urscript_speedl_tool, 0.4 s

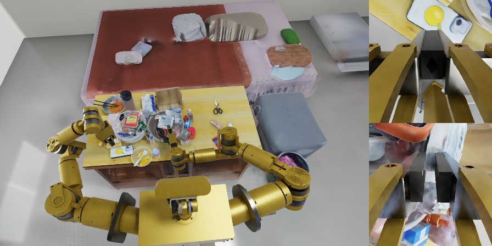R -120 1224 711, -21 46 86, -10 -89 45, 9. L -444 1127 552, -7 99 8, 77 0 64, 0. Camera 1322, -1 85 52, 100 1 0

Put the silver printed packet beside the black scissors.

speedl(in_tool([0.000, 0.025, -0.014, 0.00, 0.00, 0.00]), a=5) # right
rq_move(255) # right
speedl(in_tool([0.000, 0.000, 0.000, 0.00, 0.00, 0.00]), a=5) # left
rq_move(255) # left
